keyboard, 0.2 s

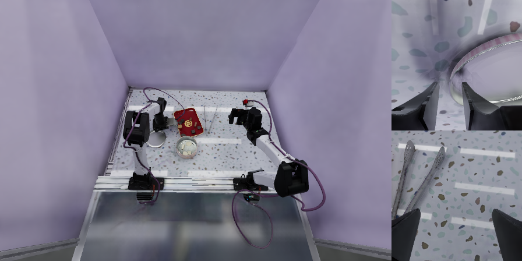R 277 777 553, -18 38 91, 98 8 16, 88. L -236 939 542, -1 100 -2, 7 -2 -100, 29. Camera 959, 3 87 49, 100 -3 0

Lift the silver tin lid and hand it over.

L> w1 x1
